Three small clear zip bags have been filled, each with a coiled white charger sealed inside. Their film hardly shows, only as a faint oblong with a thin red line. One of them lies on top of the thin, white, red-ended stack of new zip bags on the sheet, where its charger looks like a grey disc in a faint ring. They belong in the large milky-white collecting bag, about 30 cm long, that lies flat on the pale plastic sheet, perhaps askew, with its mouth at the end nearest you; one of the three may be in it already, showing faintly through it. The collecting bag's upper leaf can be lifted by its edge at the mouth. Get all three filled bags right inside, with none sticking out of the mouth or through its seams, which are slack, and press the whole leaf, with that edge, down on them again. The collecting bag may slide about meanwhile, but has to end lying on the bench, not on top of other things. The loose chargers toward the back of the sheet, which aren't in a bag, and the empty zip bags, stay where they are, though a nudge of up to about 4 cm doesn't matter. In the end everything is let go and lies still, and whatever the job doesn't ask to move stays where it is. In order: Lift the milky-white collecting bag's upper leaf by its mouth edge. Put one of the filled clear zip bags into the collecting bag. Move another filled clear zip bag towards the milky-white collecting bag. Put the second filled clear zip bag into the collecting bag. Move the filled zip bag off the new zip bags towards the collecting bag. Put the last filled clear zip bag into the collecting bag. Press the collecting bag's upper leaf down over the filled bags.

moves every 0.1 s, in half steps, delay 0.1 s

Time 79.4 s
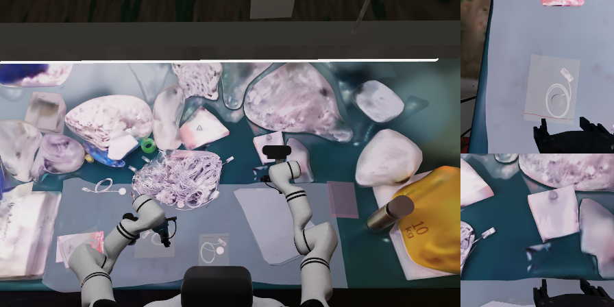C564 R540807372500596529600500501063e554730297 L440806319499600501481499598064e405738283

R497508505500500500500 Le493492506
R497510503 L497498505
R495508503
R497510503
R498510502
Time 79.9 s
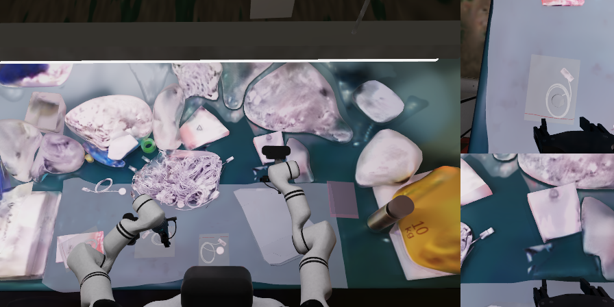C564 R540810372500596529600500500063e553730298 L440806319499600501482499598064e404737284

R498504502
R497498503
R497498503
R497498503
hold
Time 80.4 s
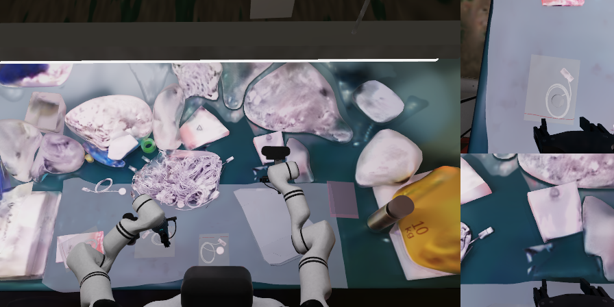C564 R540811373500596529600500500063e552730298 L440806319499600501481499598064e404737284

hold
R500510498500502500500
R499522494
R499524488
R503522483
R502512481
